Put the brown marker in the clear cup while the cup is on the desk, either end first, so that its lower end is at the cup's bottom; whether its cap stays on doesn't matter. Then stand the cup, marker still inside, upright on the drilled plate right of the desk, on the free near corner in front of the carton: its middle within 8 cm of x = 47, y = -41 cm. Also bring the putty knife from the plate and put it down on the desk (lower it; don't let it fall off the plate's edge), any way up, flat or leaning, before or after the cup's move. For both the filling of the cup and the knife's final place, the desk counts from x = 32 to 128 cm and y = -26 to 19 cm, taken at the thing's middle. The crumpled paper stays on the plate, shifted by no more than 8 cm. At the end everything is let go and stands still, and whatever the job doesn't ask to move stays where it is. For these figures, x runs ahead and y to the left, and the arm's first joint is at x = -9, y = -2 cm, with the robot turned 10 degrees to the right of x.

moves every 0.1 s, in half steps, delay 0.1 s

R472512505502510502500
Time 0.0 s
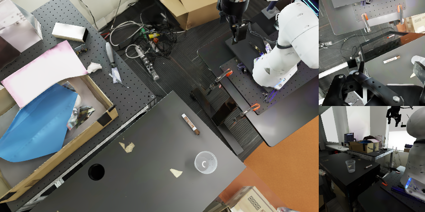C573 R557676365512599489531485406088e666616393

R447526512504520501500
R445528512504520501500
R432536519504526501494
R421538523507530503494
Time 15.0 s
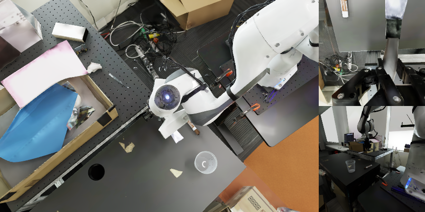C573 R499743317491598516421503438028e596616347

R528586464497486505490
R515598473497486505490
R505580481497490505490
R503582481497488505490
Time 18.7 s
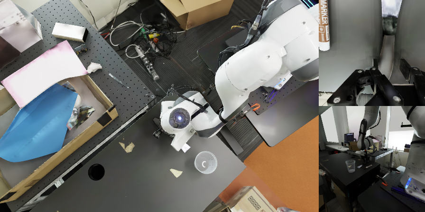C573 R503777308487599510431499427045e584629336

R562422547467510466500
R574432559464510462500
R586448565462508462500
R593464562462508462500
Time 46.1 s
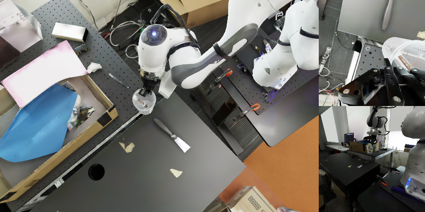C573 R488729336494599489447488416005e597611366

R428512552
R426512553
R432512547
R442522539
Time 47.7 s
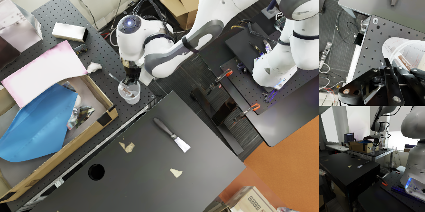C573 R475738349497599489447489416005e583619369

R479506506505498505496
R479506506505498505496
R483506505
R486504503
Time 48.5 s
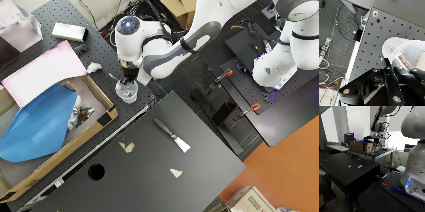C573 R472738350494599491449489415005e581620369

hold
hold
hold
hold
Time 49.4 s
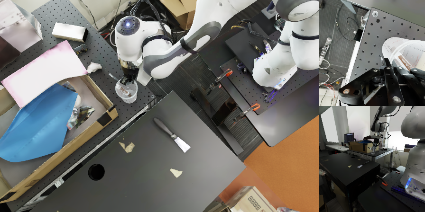C573 R472738350494599491448490415006e581620369

R502500500500500500529
R502500500500500500519
R502500502500500500510
hold
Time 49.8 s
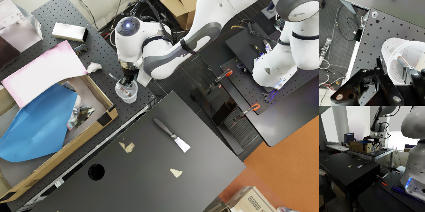C573 R472738349494599491448490415035e582620369

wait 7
R503470504
R503442506
R506396511
R513356514
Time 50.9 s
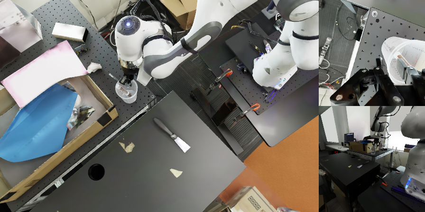C573 R471735350493599492448489415035e584618369

R514378512
R515414505
R514460501
R512490498497500493500
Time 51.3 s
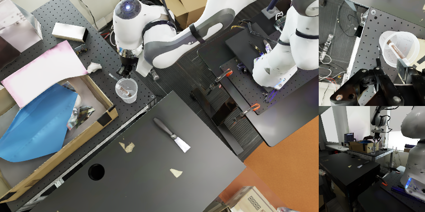C573 R472719351492599492448489415035e589615369

R510500498497500493500
R509500496497500494500
R503498495
R501496496
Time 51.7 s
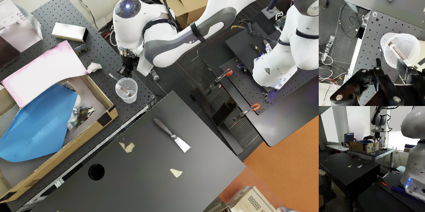C573 R473720352494600492448490415035e590615369

R499496496
R498496498
R496496499
R496498501
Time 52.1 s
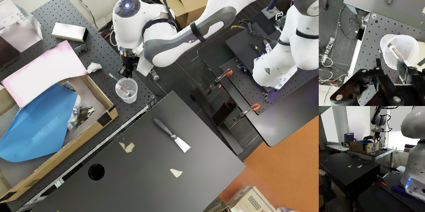C573 R473719351494599491447490416035e590615369

hold
hold
hold
hold
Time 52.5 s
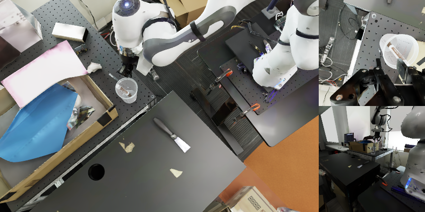C573 R473719351494599491448489415035e590615369

hold
hold
hold
hold
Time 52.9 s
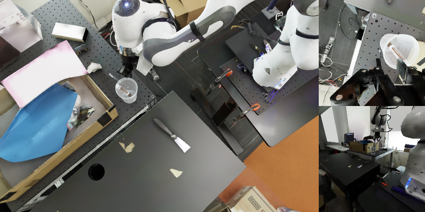C573 R473719351494599491448490415035e590615369

hold
hold
hold
hold
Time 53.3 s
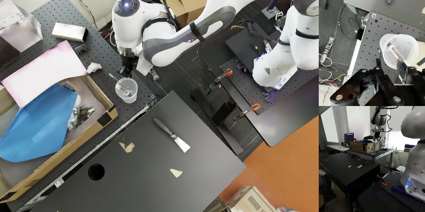C573 R473719351494599491448489415035e590615369

hold
hold
hold
hold
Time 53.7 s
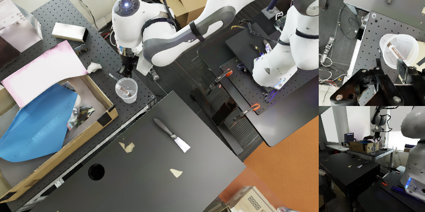C573 R473719351494599491448489415035e590615369

done
